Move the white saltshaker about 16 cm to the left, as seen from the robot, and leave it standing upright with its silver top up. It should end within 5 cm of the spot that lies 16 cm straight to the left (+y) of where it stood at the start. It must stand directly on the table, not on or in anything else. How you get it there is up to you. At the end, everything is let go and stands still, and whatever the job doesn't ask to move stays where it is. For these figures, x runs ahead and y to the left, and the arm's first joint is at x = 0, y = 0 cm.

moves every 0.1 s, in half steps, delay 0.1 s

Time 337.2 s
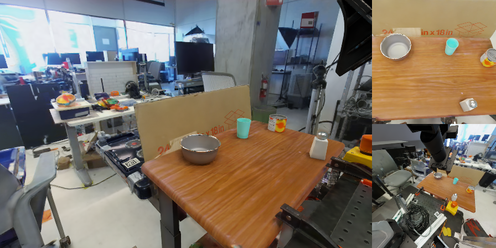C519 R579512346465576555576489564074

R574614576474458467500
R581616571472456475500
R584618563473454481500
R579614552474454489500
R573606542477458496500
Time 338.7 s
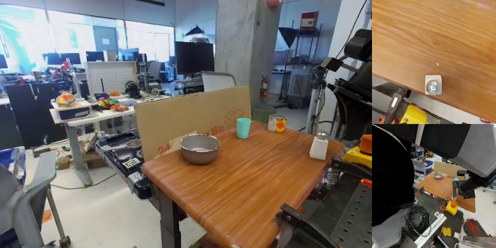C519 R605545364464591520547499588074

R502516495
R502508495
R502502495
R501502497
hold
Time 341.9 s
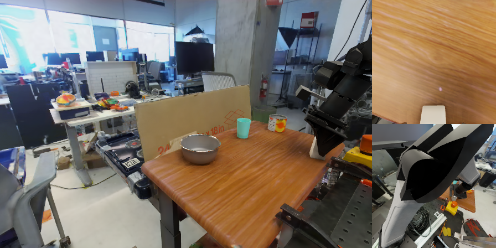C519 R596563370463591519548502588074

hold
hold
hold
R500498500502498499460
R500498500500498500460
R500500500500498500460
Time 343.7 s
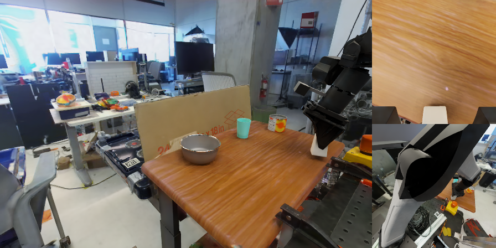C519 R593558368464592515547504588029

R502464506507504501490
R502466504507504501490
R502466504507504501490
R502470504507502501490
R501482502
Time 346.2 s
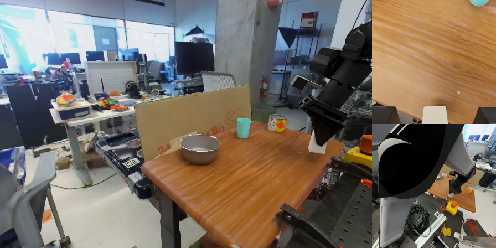C519 R585553362463592517546502589029

R434480460503506501490
R434492455
R433500456503506501490
R437502456
R446514464
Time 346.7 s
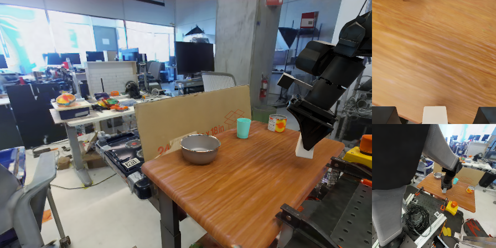C519 R570554351463591518545501589029

R460520475500506500490
R472524483500506500490
R477524486
R481526486
R484524487
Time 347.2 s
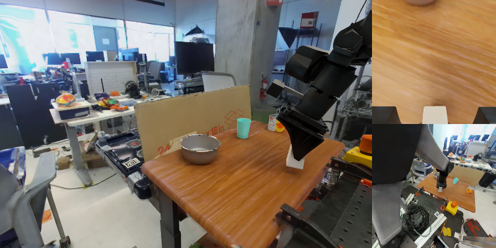C519 R565557348463591519547500588029

R486520493
R490522496
R492526497
R495532493
R495536493
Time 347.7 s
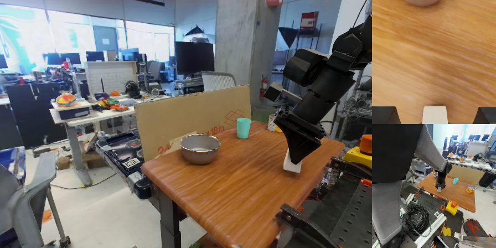C519 R564558348463590521548499588029

R495534493
R497532493495500498490
R497528493494500496490
R497528493494500496490
R498526494495500498490
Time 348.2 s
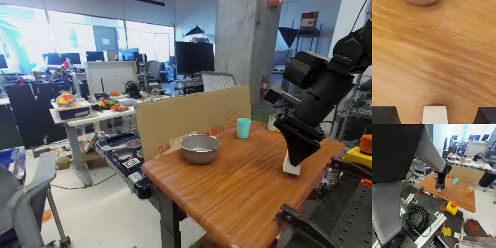C519 R564559347463590521548499588029

R498524494
R496520495
R497512497
R497504499
hold
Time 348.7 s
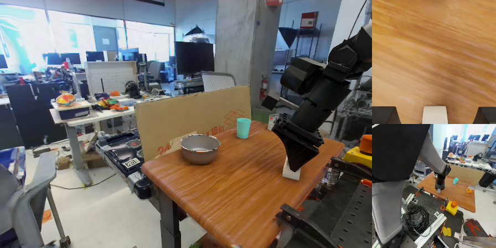C519 R563562347464591519548501588029

hold
R500500500500500500540
R500500500500500500540
R500500500500500500540
R500500500500500500521
hold
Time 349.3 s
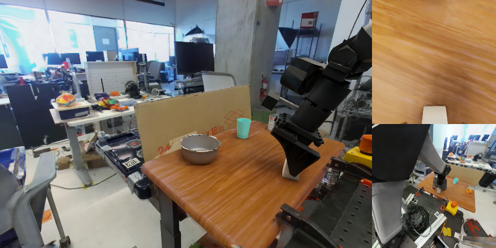C519 R563562347464591519548501588073

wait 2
R514478492
R528454484
R545424477
R548392480508498503500
R551374492513498506500
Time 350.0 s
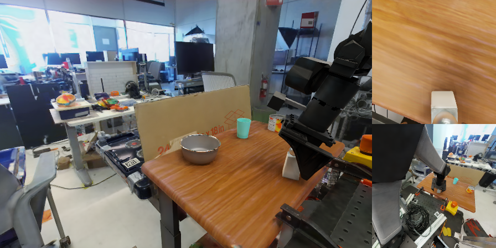C519 R569557341467593515549504587073

R554376489511498506500
R535414496509496507500
R513444510512496508500
R498464512509494507500
R497468510509494507500
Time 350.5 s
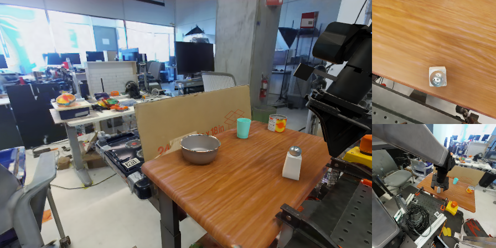C519 R576546338467593517549502587073

R497468510509494507500
R497468510507496508500
R497470510507498506500
R499478507506498504500
R497484508
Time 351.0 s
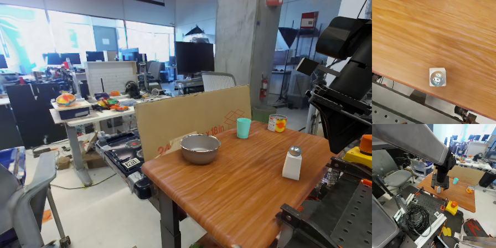C519 R576543339465592518548501588073

R499490507
R500494504
hold
hold
hold
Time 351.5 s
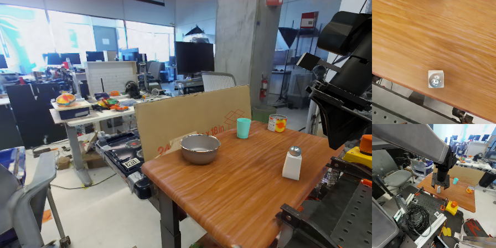C519 R575542340464591519547500588073

hold
hold
hold
hold
hold
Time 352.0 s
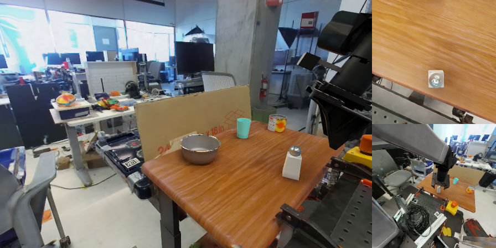C519 R575542340464591519547500588073

hold
hold
hold
hold
hold
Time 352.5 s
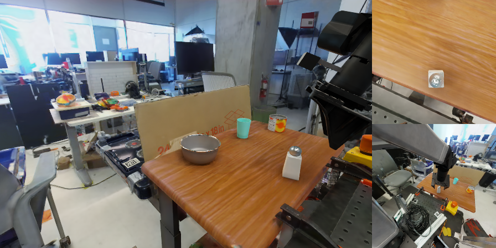C519 R575542340464591519547500588073

done
